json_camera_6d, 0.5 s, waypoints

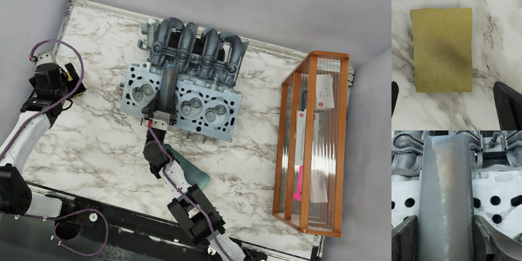R -96 -111 933, 23 -97 -5, 97 23 2, 50. L -457 -157 1017, -27 -52 81, 93 -37 6, 87. Camera 1072, 0 -14 -99
{"right": {"position": [-0.096, -0.111, 0.933], "rotation": [0.013, 0.052, -0.999, 0.974, 0.227, 0.024], "gripper": 0.050}, "left": {"position": [-0.457, -0.157, 1.017], "rotation": [-0.268, -0.766, -0.585, 0.925, -0.374, 0.065], "gripper": 0.087}}

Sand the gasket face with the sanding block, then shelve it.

{"right": {"position": [-0.175, -0.133, 0.947], "rotation": [-0.046, -0.002, -0.999, 0.962, 0.269, -0.045], "gripper": 0.030}, "left": {"position": [-0.457, -0.157, 1.016], "rotation": [-0.267, -0.763, -0.589, 0.928, -0.369, 0.058], "gripper": 0.087}}
